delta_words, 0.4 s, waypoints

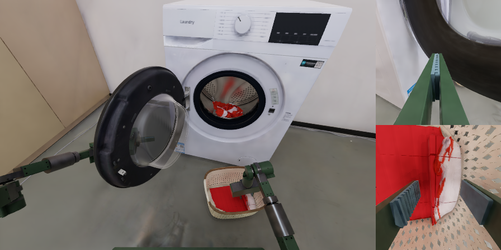R 305 825 370, 22 97 11, 96 -23 12, 57. L -189 579 551, 99 0 12, 12 0 -99, 0. Base. Camera 893, 0 66 75, 100 0 0

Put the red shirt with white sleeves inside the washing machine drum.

R right 6 down 25 away 3 tipaway 0 close 1 L right 0 open 1 B500500500
